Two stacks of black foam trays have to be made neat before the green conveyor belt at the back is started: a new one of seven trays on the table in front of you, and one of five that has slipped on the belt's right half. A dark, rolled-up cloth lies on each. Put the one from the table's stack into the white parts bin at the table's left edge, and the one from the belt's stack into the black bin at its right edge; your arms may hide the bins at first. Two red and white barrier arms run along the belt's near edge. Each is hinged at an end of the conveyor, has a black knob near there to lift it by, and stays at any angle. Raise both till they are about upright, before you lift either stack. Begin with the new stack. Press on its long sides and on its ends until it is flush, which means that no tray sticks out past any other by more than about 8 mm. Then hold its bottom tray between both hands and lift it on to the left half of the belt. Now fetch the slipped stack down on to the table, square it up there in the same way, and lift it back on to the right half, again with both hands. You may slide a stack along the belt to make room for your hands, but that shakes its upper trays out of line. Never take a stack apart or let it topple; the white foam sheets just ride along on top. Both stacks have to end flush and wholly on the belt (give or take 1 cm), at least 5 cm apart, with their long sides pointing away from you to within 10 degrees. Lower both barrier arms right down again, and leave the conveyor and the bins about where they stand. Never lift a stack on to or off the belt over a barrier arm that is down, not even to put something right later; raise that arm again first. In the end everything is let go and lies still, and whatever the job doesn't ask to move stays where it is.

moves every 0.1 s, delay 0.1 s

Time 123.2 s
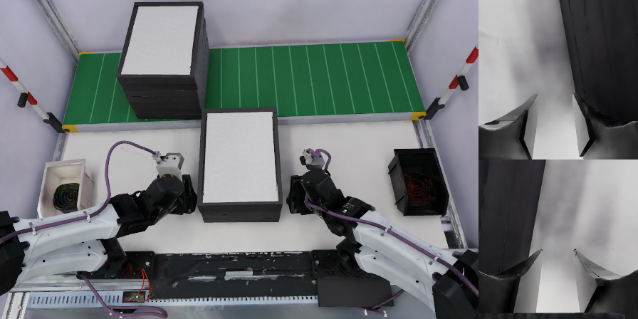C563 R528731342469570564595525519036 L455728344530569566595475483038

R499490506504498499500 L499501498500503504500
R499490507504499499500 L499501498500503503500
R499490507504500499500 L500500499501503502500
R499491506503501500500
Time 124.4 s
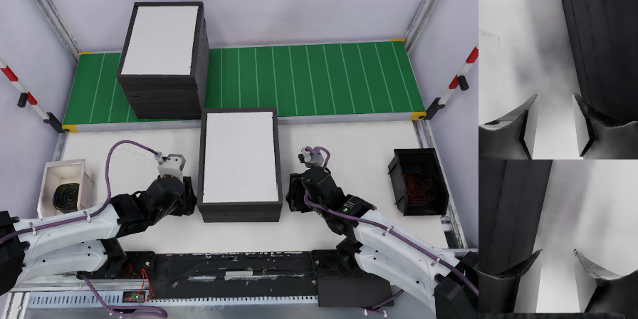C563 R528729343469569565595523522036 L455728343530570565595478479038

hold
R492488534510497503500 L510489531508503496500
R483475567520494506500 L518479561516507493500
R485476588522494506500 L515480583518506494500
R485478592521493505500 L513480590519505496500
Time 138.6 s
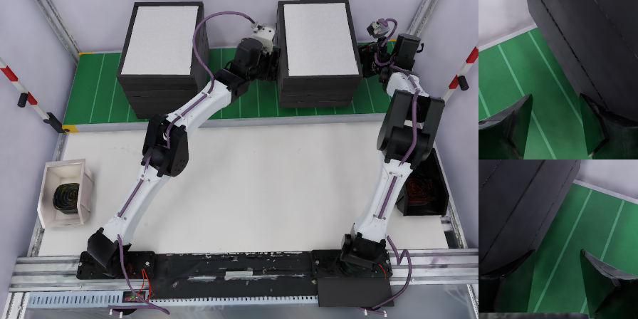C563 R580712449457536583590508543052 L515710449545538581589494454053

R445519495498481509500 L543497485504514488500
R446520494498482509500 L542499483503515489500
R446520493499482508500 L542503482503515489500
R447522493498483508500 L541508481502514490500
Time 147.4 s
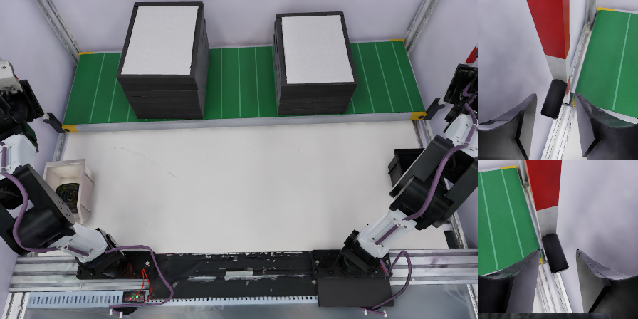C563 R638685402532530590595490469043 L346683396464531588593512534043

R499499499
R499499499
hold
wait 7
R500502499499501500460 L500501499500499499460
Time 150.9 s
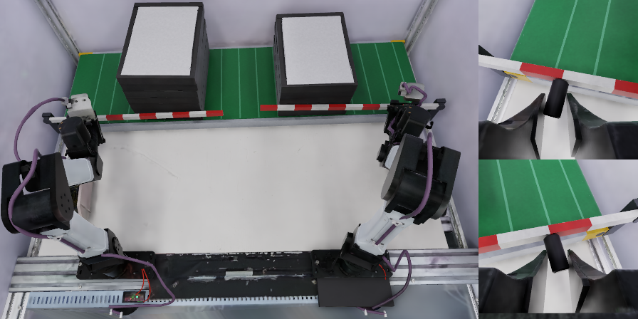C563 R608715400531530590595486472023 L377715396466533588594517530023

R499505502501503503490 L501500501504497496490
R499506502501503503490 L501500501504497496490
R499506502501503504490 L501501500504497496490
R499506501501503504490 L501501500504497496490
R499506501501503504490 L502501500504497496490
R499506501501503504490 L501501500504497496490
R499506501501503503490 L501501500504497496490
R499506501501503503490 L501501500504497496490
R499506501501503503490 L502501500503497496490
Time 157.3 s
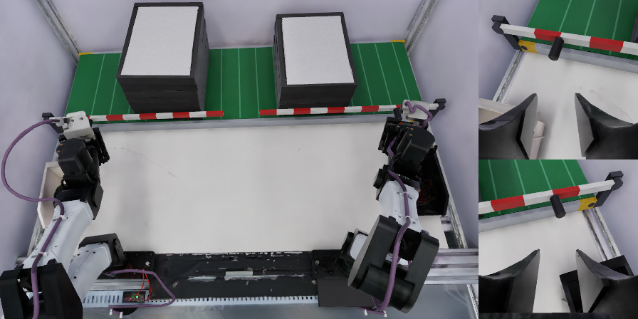C563 R598702378532530590595489470042 L387701374465531588594513533042

hold
hold
hold
hold
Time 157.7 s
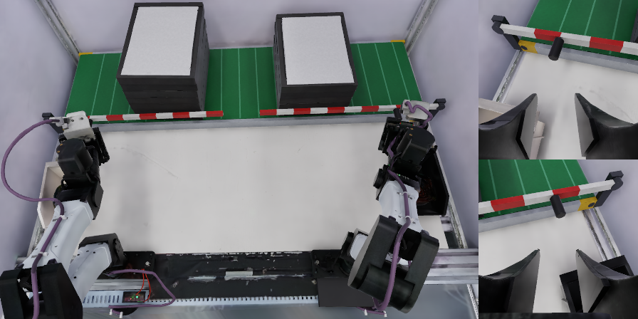C563 R598702378532530590595489470042 L387701374465531588594513533042

done
